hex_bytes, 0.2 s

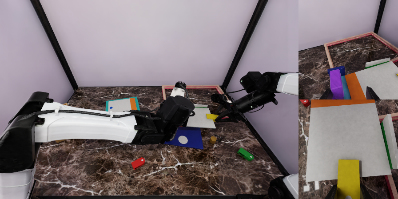R 294 426 378, -63 77 11, 19 1 98, 28. L 112 353 379, 37 29 88, 92 0 -38, 44. Camera 581, -1 65 76, 100 1 0

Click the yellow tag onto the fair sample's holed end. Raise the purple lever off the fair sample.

7D77FB7D1800800800FFF80C8087687F780F7EF812
